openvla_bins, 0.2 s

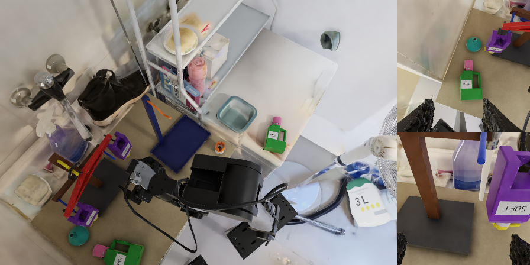R -208 128 781, -85 -23 47, 42 -83 36, 86. L -206 290 457, -60 15 78, 27 -89 37, 42. Camera 987, 0 -39 -92

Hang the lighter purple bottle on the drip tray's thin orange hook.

136 110 136 130 127 137 234 128 128 128 128 128 128 115
